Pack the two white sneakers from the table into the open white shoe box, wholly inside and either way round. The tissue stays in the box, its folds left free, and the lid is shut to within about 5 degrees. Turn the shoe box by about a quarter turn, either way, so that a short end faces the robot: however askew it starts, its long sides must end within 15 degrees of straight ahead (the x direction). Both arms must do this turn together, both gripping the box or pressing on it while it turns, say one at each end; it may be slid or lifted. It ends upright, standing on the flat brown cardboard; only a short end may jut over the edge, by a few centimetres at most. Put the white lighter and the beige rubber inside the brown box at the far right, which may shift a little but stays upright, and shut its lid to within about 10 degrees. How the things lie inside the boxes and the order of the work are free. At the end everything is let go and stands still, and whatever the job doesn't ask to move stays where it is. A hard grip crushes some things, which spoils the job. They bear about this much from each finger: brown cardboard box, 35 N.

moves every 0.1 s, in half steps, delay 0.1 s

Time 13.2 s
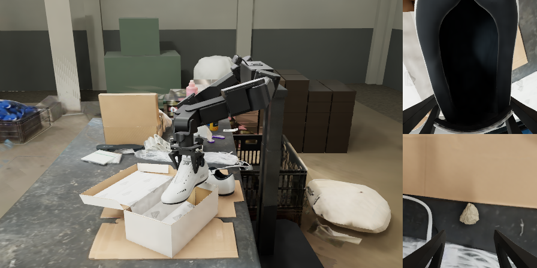C520 R472693675503596474401500489059e482637764 L486652549503598482586488450073e550578583

Re488478497 L498500486e494516499
Re488476497 L502502486500498496490e498516498
R498502504 L504506486
R504502500 L504502480
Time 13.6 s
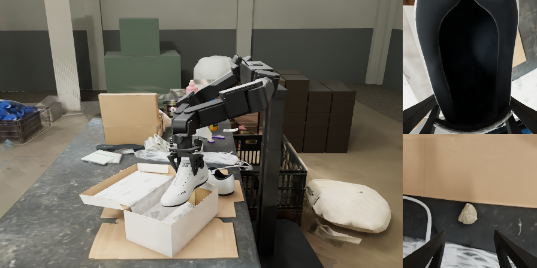C520 R471692675503596473401500490059e481634764 L486654546506598482585486450073e549580583

R506502499 L497494488
R506502499 L496494496
R506502499 L494494501
R504500498 L494494501
